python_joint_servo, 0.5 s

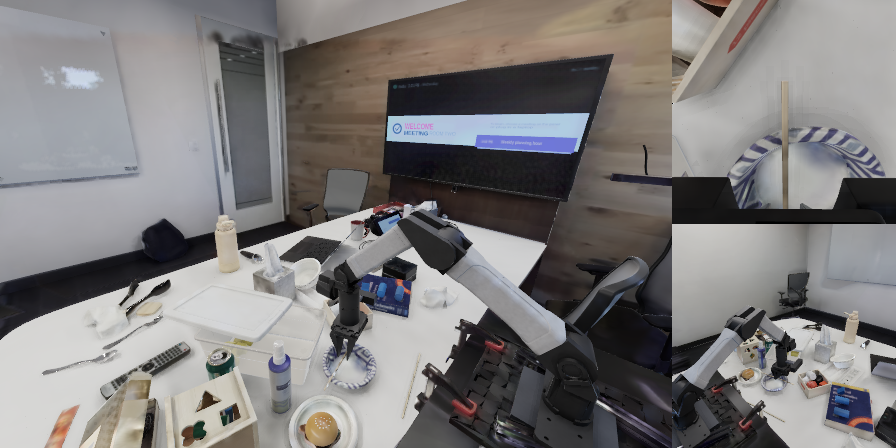R joints 5 150 105 -46 4 81, 449 70 54, -1 -8 -100, -97 -25 3, 25. Camera 87 534 648, 62 -71 -34, -75 -66 3
arm.servo_j([0.088, 2.617, 1.830, -0.800, 0.076, 1.408])
arm.gripper.move(0.025)

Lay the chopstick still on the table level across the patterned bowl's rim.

arm.servo_j([0.087, 2.537, 1.821, -0.833, 0.078, 1.409])
arm.gripper.move(0.024)
